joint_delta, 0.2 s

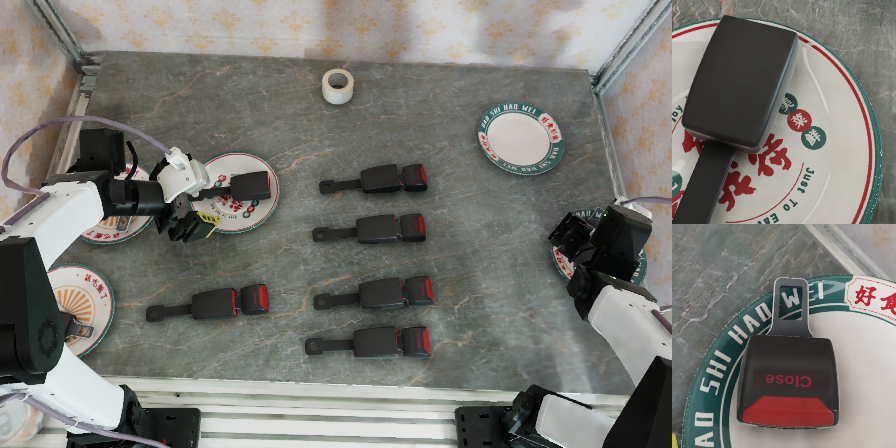R joints -22 76 28 5 12 11, 305 -460 78, 58 -45 -67, -62 -79 0, 75. L joints 9 103 60 -26 46 63, 376 218 82, 31 -70 -65, -91 -42 1, 83. Camera 3 8 839, 40 -2 -92, -1 -100 2

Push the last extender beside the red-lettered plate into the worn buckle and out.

R500500500500500500499 L500620675300591696501
